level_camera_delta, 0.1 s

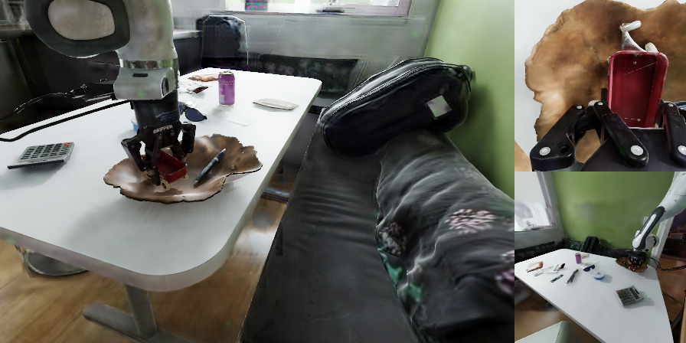R -167 282 461, 1 100 1, 66 -1 75, 49. Camera 317, 2 50 87, 100 -4 0

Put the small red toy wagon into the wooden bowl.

R500500500500501500460
